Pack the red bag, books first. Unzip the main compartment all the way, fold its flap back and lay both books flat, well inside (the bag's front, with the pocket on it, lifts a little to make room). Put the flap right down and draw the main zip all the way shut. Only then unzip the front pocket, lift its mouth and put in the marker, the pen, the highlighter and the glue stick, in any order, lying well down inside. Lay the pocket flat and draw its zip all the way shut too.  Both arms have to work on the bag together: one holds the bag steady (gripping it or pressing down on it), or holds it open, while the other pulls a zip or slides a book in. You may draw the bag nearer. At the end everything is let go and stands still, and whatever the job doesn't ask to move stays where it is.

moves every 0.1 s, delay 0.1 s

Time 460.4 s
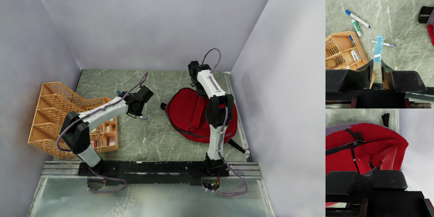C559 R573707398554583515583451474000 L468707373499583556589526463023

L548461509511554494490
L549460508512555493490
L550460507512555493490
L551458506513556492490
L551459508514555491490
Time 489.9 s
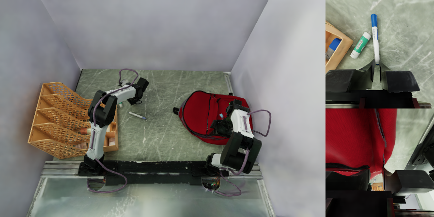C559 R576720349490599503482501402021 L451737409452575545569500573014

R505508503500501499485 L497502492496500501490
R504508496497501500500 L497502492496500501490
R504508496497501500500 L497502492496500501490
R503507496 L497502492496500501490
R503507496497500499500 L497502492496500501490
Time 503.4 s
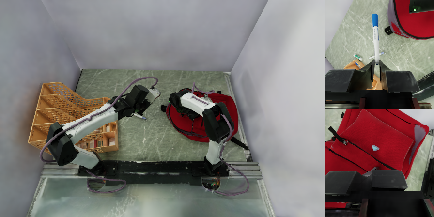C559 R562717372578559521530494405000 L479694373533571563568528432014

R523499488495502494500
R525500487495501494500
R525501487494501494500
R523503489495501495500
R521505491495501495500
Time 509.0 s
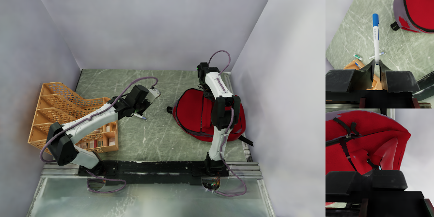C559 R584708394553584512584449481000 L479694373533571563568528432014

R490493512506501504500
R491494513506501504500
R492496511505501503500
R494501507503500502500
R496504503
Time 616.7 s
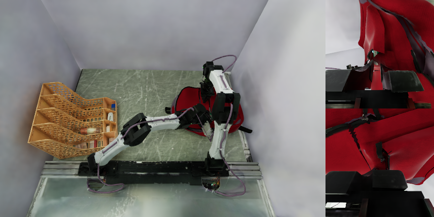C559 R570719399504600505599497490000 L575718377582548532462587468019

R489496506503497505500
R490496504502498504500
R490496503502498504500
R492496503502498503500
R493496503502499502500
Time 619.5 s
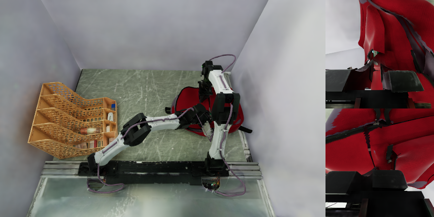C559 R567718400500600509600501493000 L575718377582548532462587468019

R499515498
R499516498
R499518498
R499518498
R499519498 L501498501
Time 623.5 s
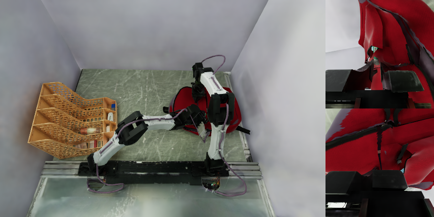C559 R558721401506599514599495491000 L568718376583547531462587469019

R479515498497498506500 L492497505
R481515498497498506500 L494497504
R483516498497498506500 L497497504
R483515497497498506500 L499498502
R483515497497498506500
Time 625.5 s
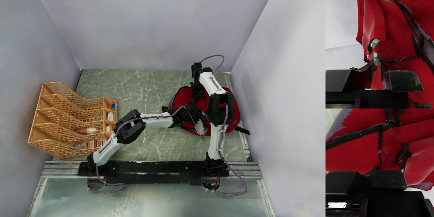C559 R557721401506599514599495491000 L564718379580549533461586466019

R488520497497498506500 L501497498487494493490
R488522497497498505500 L501497498484493492490
R489523497497498505500 L500497497482493492490
R491524497497498505500 L500497497481493492490
R491524497497498506500 L500497496480493493490
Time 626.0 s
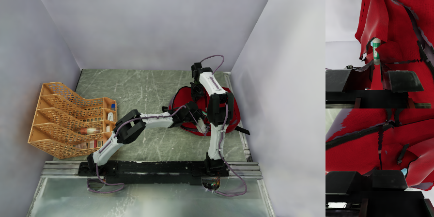C559 R557721401506599514599495491000 L564718379581547534472583452019

R490524497497498506500 L500497495479493493490
R490524497497498505500 L500496494478493493490
R490524497496498505500 L500496494478494493490
R490524497496498505500 L501496493483497494490
R490523497496498505500 L502496493488499496490
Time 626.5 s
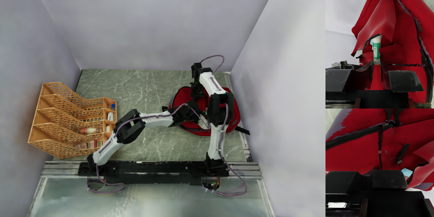C559 R557721401506599514599495491000 L563718379581547535485573433019

R490523497496498505500 L502496492492502498490
R490523497496498505500 L502496492493503499490
R490523497496498505500 L502496493495503499490
R490523497496498505500 L502496493495504499490
R490523497496498505500 L502496493496504499490
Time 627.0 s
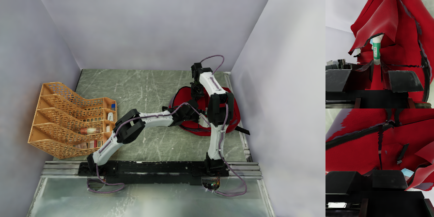C559 R557721401506599514599495491000 L563718379581548534487571431019

R490523497496498505500 L502496494497503500490
R490523497496498505500 L501496496
R490523497496498505500 L501496497
R490523497496498505500 L501495499
R490523497496498505500 L502495500
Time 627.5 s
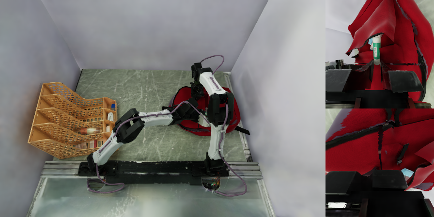C559 R557721401506599514599495491000 L563719378581550530485568428019

R490523497496498505500 L502495501
R490523497496498505500 L502495501
R490523497496498505500 L502495501
R490523497496498505500 L502495502
R490523497496498505500 L502495501
R490523497496498505500 L501495502
R490523497496498505500 L501495502
R490523497497498506500 L501495502
R490523497496498505500 L501495502
R490523497496498505500 L501495502
R490523497496498505500 L501495502
R490523497496498505500 L501496502
R490523497496498505500 L501496502
R490523497496498505500 L501496501
R490523497496498505500 L501496501
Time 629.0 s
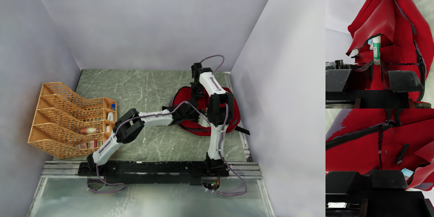C559 R557721401506599514599495491000 L563719377581550530485568428019

R490523497496498505500 L506497502504501500490
R490523497496498505500 L512498502507502501490
R490523497496498505500 L516500503509503502490
R490523497496498505500 L519505504511504503490
R490523497496498505500 L523507505513505503490
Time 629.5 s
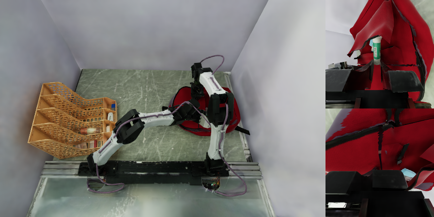C559 R557721401506599514599495491000 L565717377581551531481571433019

R490523497496498505500 L525507505516506503490
R490523497496498505500 L521507505518508505490
R490523497496498505500 L516507506520510505490
R490523497496498505500 L512507506522511506490
R490523497496498505500 L510509507523512507490
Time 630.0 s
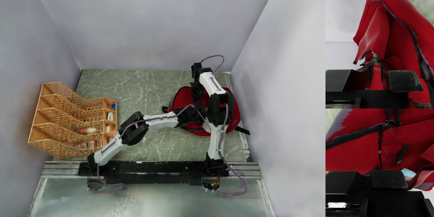C559 R557721401506599514599495491000 L571717376581550531468582453019

R490523497496498505500 L510512508522512507490
R490523497496498505500 L510515508522512507490
R490523497496498505500 L512517510516511505490
R490523497496498505500 L512520511511510504490
R490523497496498505500 L512522512506509503490
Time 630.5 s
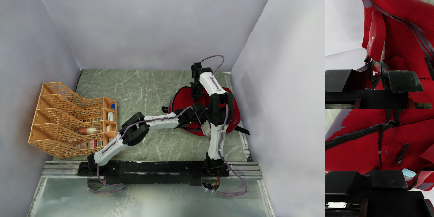C559 R557721401506599514599495491000 L575715378582548532458587475019

R490523497496498505500 L512521511503509502490
R490523497496498505500 L513518509502510501490
R490524497496499506500 L514519507501510500490
R489524496496499506500 L514518507501510500490
R489524496496499506500 L514518507501510499490
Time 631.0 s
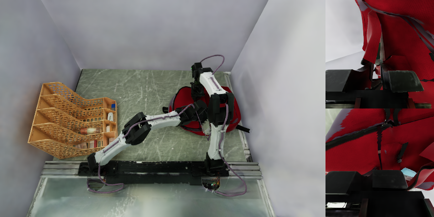C559 R558721402506599515600495492000 L577716380583549527455587481019

R488524496496499506500 L511517506500508499490
R488524496496499506500 L508517504500506499490
R487524495495499506500 L506516503500504499490
R487524495495499506500 L505515505500503499490
R487524495495499506500 L505515505500503499490
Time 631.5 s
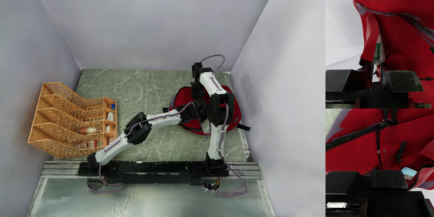C559 R558721402506599515600495492000 L578716381584549524454587482019

R487524495496499506500 L504515505500503498490
R487524495496499506500 L505515505500503498490
R487524495495499506500 L505515505500502498490
R487524495495499506500 L507518502500499498490
R487524495496499506500 L509520501500496498490
R487524495496499506500 L512522500500493498490
R487524495496499506500 L514524499500490498490
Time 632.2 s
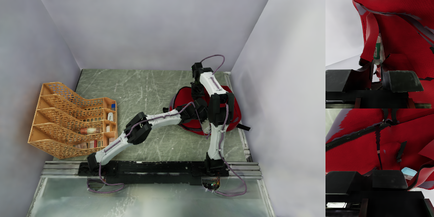C559 R558721402506599515600495492000 L578717381583550526454587482019

R487524495495499506500 L515525496500489498490
R487524495495499506500 L515526493499489498490
R486525495495499507500 L514525494499493498490
R485525495495499507500 L513524496498498499490
R485525495495499507500 L512524498498502499490
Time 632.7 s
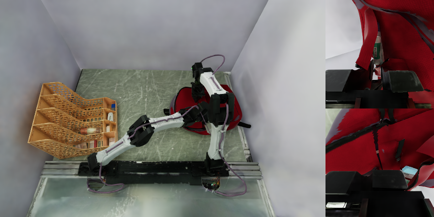C559 R559721402508599515599494491000 L580718383579548538457588478019

R484525495495499507500 L510523499498505499490
R484525495495499508500 L509523500498505499490
R484525495495499508500 L508522502499506498490
R484525495495499508500 L508522504500507497490
R483525495495499508500 L508522506500508496490
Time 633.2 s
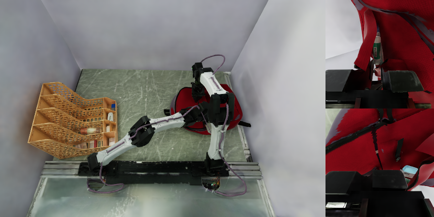C559 R559721402508599515599493491000 L581718383580548536457588478019

R483525495495499508500 L507521506500506496490
R483525495495499508500 L507521505500505496490
R483525495495499508500 L506521504500504497490
R483525495495499508500 L505521505500503497490
R483525495495499508500 L505521505500502497490
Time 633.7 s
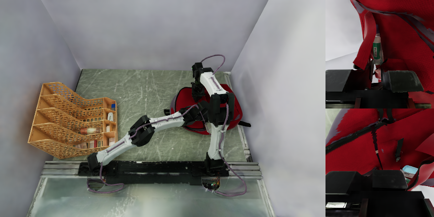C559 R559721402508599515599493491000 L582719383582548533457588479019

R483525495495499508500 L505521505500502497490
R483525495495499508500 L504521506500502497490
R483525495495499508500 L504521505500502497490
R483525495495499508500 L500520502500502497490
R483525495495499508500 L497520499500502497490
R483525495495499508500 L496520498
R483525495495499508500 L493518497498502501514
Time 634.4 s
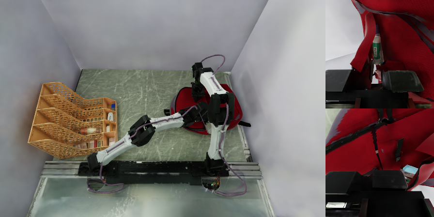C559 R559721402508599515599493491000 L583719383585542533462591482019

R483525495495499508500 L492518497498501503508
R483525495495499508500 L492518498497501504507
R483524495495499508500 L493520499497501505500
R483524495495499508500 L489517496497501505500
R483525495495499508500 L484514494497501505500
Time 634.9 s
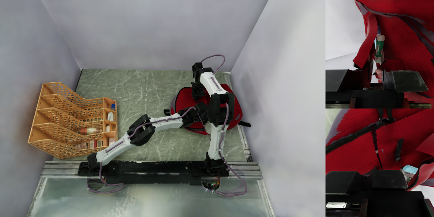C559 R559721402508599515599493491000 L582718383585541533463591482024

R483525495495499508500 L484514494497501505500
R483525495495499508500 L488515496497501505500
R483524495495499508500 L492515501498500503500
R483524495495499508500 L493516503498500503500
R483524495495499508500 L492516503498500503500
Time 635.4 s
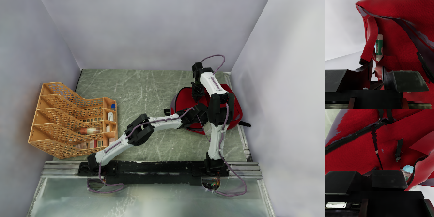C559 R559721402508599515599493491000 L580718380585542532462591482025

R483525495495499508500 L492515503498500504500
R483524495495499508500 L493514502498500504500
R483525495495499508500 L495514500498500504500
R483525495495499508500 L495514500498500504500
R483524495495499508500 L495514500498500504500
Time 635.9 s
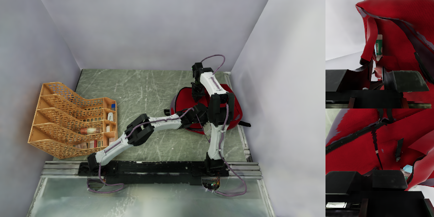C559 R559721402508599515599493491000 L580718380585542531462591482025

R483524495495499508500 L495513501498500504500
R483525495495499508500 L496513501499500504500
R483525495495499508500 L496512501499500503500
R483524495495499508500 L496512501499499503500
R483524495495499508500 L496512501498499503500
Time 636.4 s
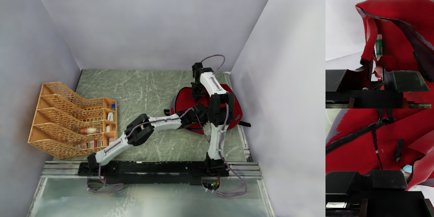C559 R559721402508599515599493491000 L580718380585542531462591482025

R483525495495499508500 L496512501498499503500
R483524495495499508500 L496511501498499503500
R483524495495499508500 L497511501499499503500
R483524495495499508500 L497511501499499503500
R483524495495499508500 L497510501499499503500
R483524495495499508500 L488503498499499503500
R483524495495499508500 L480495494
R484524495496499508500 L467489491
R484524495496499507500 L462476491
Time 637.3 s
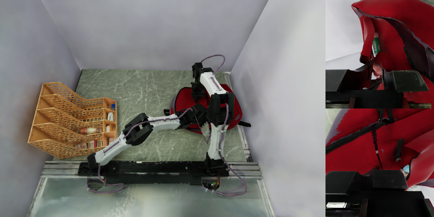C559 R558721402507599515599494491000 L575719378584546530458589482025

R485524495495499507500 L454472493
R485524495495499507500 L450468496500498496500
R485524495495499507500 L448456499502499493483
R485524495496499506500 L446440499503499490483
R485524495496499506500 L453437504500495486479
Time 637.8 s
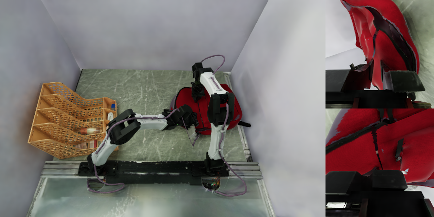C559 R558721402507599515599494491000 L546719373577557529448582475005

R485524495495499506500 L464430506498492481491
R485524495495499506500 L481434509489483474500
R485524495495499506500 L490444510480475471500
R485524495495499506500 L496452512473469468500
R485524495496499506500 L495456516469464468500
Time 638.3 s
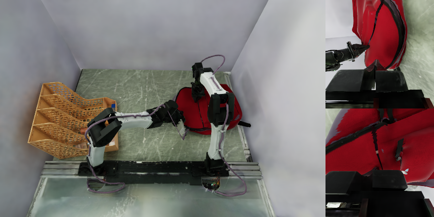C559 R558721402507599515599494491000 L534712374577555534468578446000

R485524495496499506500 L492455519468461467500
R485524495495499506500 L490453521467459467500
R485524495495499506500 L492448522468459466500
R485524495496499506500 L494445523469458465500
R485524495495499506500 L497443523470458465500
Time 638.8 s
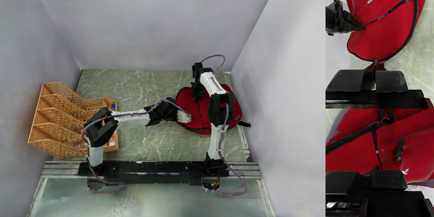C559 R558721402507599515599494491000 L526713376568559543510550414000

R485524495495499506500 L497445523470458465500
R492513497496499506500 L501449523470459465500
R498502499495499506500 L503453522470459465500
R500490499495499506500 L508457522470461463500
R502478498496498506500 L512461521471462461500
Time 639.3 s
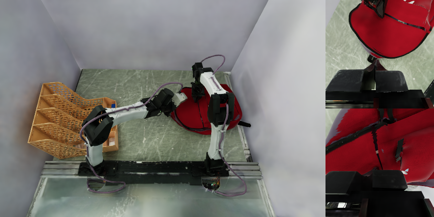C559 R558721402505599513600496491000 L520710380559564549560504420000

R506476489500495497500 L517467522471463460500
R514476479504492486500 L521470522471464459500
R521481467507489473500 L526472522472465458500
R525480461512485464500 L529475523472465457500
R527478466517483459500 L530476524472465457500
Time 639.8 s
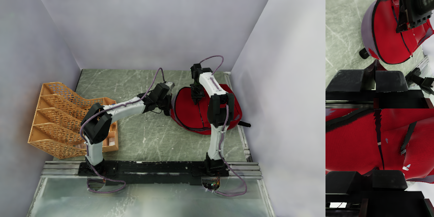C559 R557719390518598513598482502000 L519711383556567549583453470000

R531478473520483457500 L530475526473465456500
R535480478521485455500 L529476526474465456500
R537481479521486454500 L527478525474465457500
R532480490518490465500 L526484524479471462500
R526478501514495476500 L526487524484476467500
